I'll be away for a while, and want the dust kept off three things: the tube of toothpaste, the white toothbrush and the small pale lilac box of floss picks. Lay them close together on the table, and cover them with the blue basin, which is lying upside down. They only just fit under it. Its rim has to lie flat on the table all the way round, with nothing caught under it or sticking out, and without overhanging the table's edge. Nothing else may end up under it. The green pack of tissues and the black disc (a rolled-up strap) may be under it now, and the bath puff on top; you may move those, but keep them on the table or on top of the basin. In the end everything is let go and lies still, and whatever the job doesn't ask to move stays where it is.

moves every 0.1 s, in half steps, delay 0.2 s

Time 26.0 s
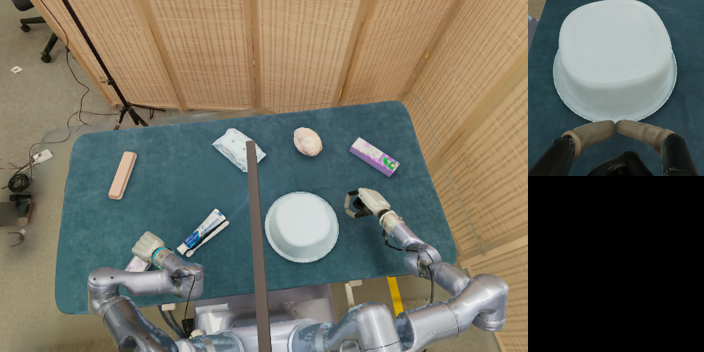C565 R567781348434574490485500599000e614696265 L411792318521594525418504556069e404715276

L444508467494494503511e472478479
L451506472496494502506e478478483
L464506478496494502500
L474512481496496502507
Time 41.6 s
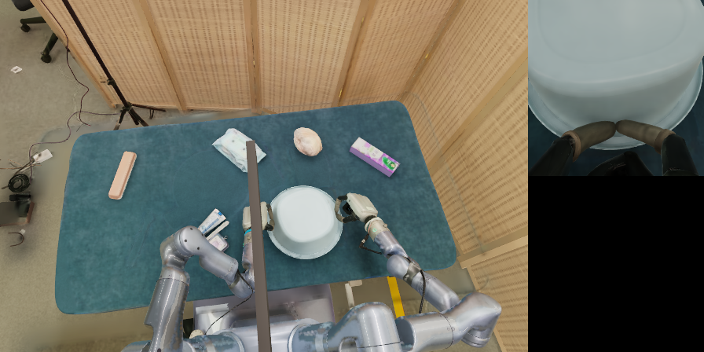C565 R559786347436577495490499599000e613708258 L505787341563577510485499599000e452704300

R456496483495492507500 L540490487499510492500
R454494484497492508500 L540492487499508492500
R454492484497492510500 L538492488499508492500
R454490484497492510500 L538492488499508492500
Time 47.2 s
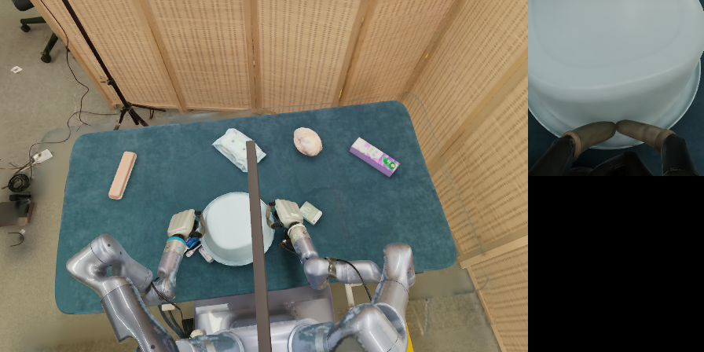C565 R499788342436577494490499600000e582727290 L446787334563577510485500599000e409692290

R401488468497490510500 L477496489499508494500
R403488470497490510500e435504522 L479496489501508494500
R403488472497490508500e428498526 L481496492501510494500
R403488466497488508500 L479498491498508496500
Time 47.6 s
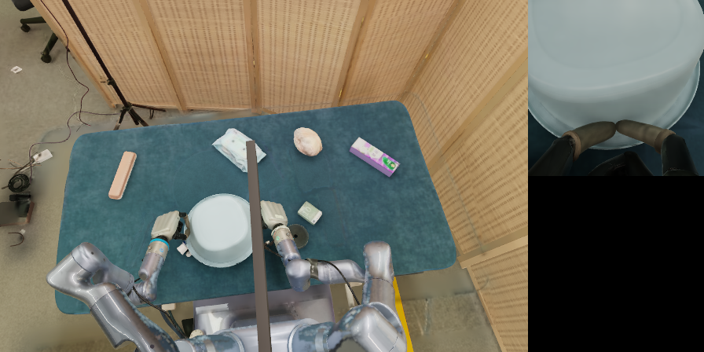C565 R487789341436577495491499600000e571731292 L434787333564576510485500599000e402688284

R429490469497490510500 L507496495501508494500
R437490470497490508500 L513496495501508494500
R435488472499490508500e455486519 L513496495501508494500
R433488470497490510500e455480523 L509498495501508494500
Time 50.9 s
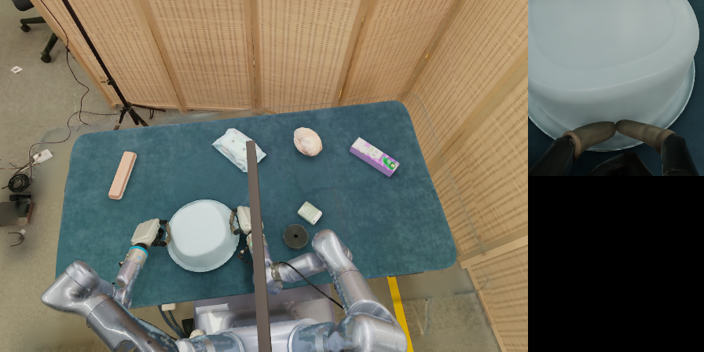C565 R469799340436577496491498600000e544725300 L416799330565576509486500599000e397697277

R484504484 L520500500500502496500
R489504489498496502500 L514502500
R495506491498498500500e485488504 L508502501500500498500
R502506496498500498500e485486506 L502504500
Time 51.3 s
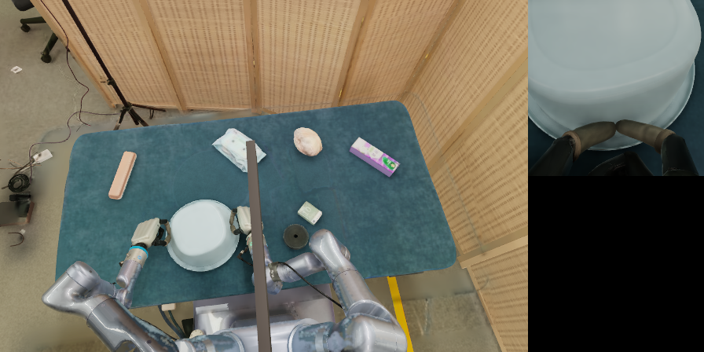C565 R469799341437578497491497600000e542724300 L416799331565576510486499599000e397698277

R509504495 L496502498
R515502496 L490498497
R521486496 L480484496
R525474497 L472474497
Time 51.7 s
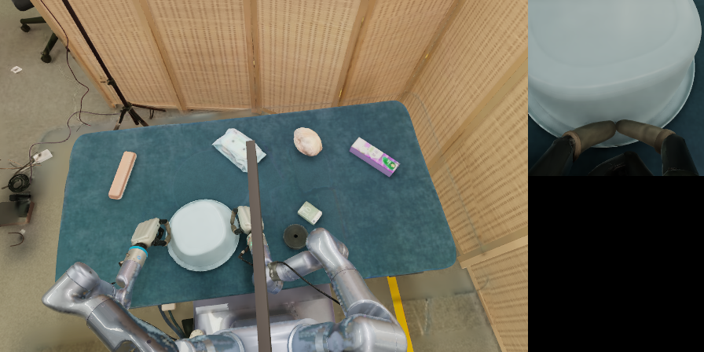C565 R470799341438578497491497600000e541722301 L416799331565575510486499599000e396698276

R532454500498500502515 L466452496500500500515
R535438496498500502515e532448532 L464436494498500500515
R538424501500500500535e532440532 L462422495500500502534
R534420500500498498529 L466418494500500500528
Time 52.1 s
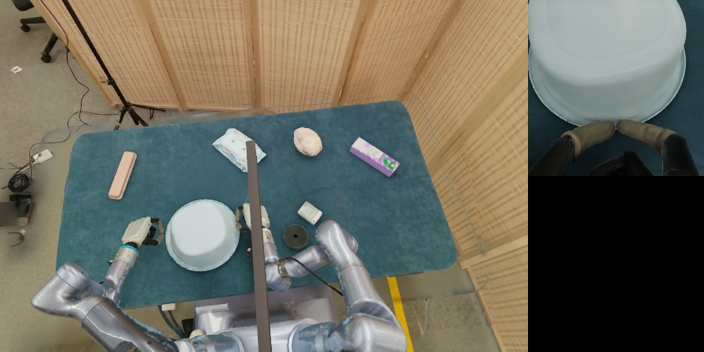C565 R476792341437578496491497600005e547717305 L410791330566575510486499599005e395691275

R524416499498500500534 L474416497500500500534
R514416498498500502525 L484416498500502502525
R505450495498500502513 L496450500500502500512
R501486494498500500505 L498486498
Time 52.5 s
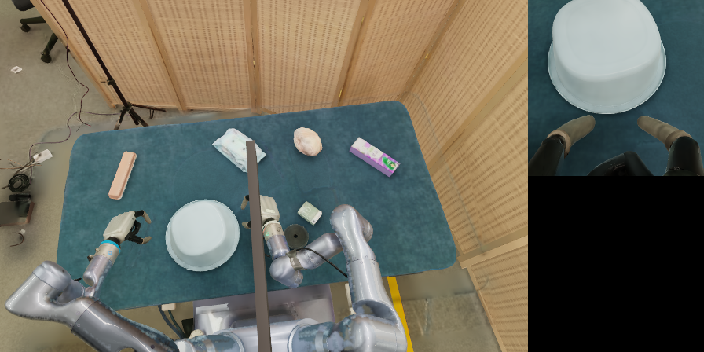C565 R482775342438578497491497600048e553706311 L404775330565575510486499599048e394676273

R497504490 L502502496
R495500491
R497502492
R497502492
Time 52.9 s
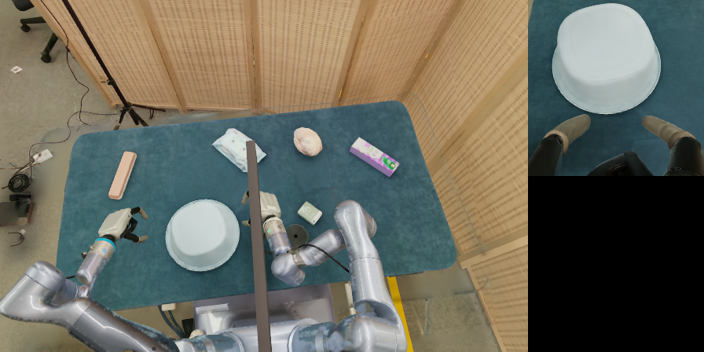C565 R483771343438578497492497600053e554702312 L403770330565575510487499599053e394670272

R497502494
R498502496
R498502496
hold
hold
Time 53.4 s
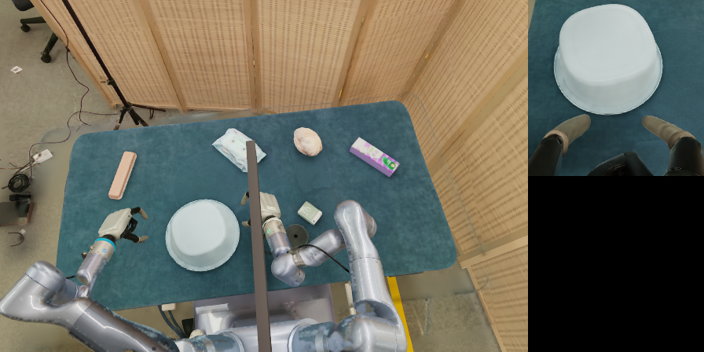C565 R482771342438578496491498600054e554702312 L403770330566575510487499599054e394670272

hold
hold
hold
hold
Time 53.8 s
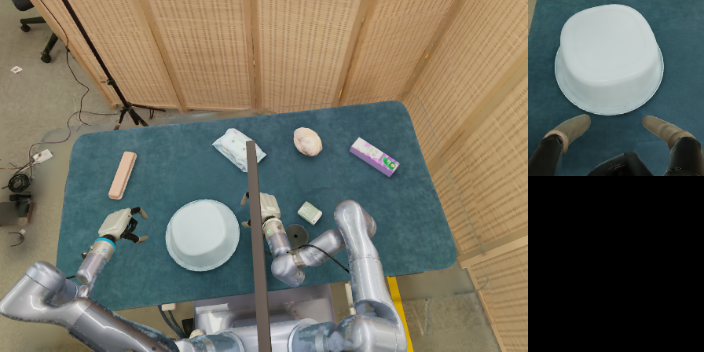C565 R482771342438578496491498600054e554702312 L403770330566575510487499599054e394670272

hold
hold
hold
hold
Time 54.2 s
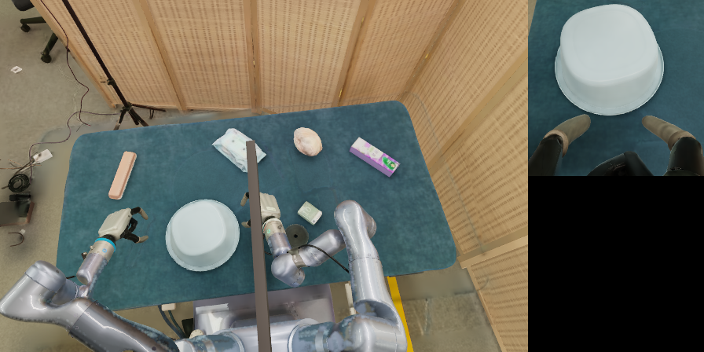C565 R482771342438578496491498600054e554702312 L403770330566575510487499599054e394670272

hold
hold
hold
hold
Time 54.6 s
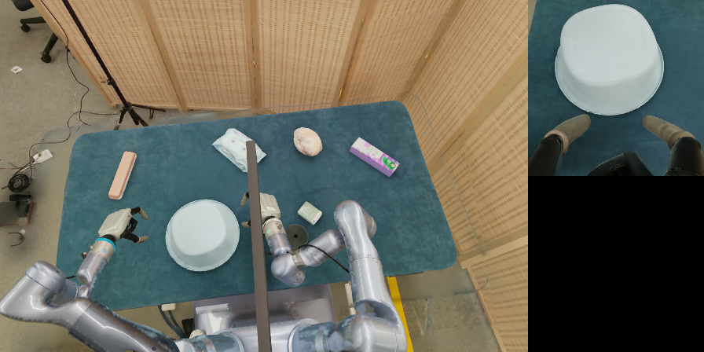C565 R482771342438578496491498600054e554702312 L403770330566575510487499599054e394670272

done
